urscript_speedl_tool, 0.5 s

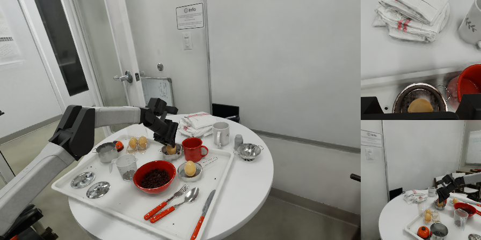R -109 491 771, 36 75 56, 84 0 -54, 36. Camera 560, -5 43 90, 99 12 0

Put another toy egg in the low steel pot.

speedl(in_tool([-0.002, 0.000, 0.002, 0.00, 0.01, 0.00]), a=5)
rq_move(88)
